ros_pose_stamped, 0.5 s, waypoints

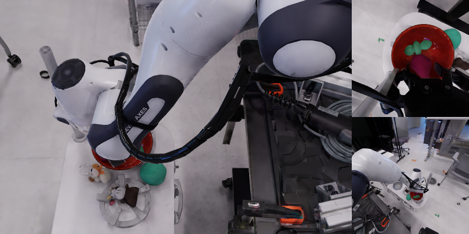R 646 -101 67, -10 -11 -99, -48 88 -5, 73. Camera 452 388 952, 4 -56 -83, -100 -7 0
pose: {position: {x: 0.6460, y: -0.1006, z: 0.0675}, orientation: {x: 0.247, y: -0.966, z: 0.039, w: 0.062}}
gripper: {position: 0.0732}

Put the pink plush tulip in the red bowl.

pose: {position: {x: 0.6489, y: -0.0996, z: 0.1195}, orientation: {x: 0.246, y: -0.966, z: 0.040, w: 0.065}}
gripper: {position: 0.0871}
